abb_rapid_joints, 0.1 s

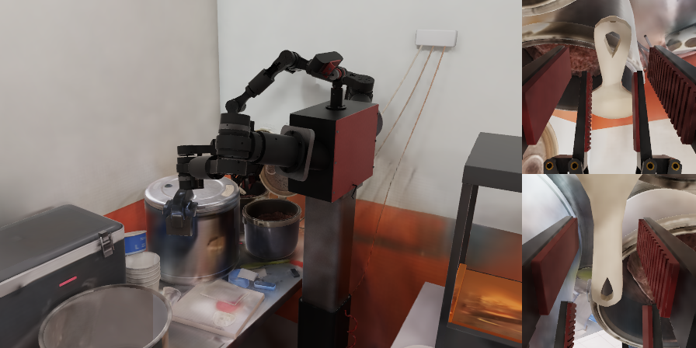R joints 14 67 119 58 -10 55 48, 477 -160 266, -18 12 -98, -54 -84 0, 40. L joints 10 93 -8 -86 -34 76 94, 426 -129 281, 52 -35 -78, 55 83 -1, 53. Camera -763 1386 1045, 55 -76 -34, -81 -59 0
T_ROB_R: MoveAbsJ [13.6,67.1,118.6,57.6,-10.3,54.6,48.2], vmax, fine, tool0;
T_ROB_R: g_MoveTo 39.7;
T_ROB_L: MoveAbsJ [9.8,92.9,-8.3,-86.5,-34.2,76.4,94.2], vmax, fine, tool0;
T_ROB_L: g_MoveTo 53.0;

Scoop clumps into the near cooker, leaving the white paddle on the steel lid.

T_ROB_R: MoveAbsJ [13.6,66.8,118.6,57.6,-10.3,54.6,48.0], vmax, fine, tool0;
T_ROB_R: g_MoveTo 0.0;
T_ROB_L: MoveAbsJ [9.9,93.1,-8.1,-85.8,-34.1,75.9,94.1], vmax, fine, tool0;
T_ROB_L: g_MoveTo 54.9;
